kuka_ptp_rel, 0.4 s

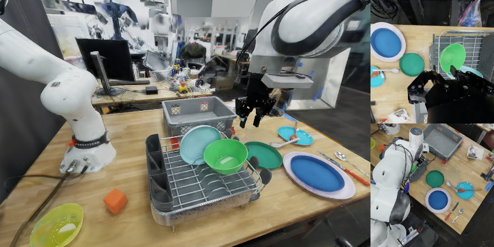R joints -9 19 31 -117 -3 130 23, 526 225 248, -12 8 -99, 2 100 8, 51. Camera 170 565 528, 81 -24 -54, -27 -96 2

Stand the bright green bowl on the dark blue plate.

PTP_REL {A1 1.48, A2 4.45, A3 -1.02, A4 -1.24, A5 -2.94, A6 4.98, A7 2.22}
GRIP(43.8)
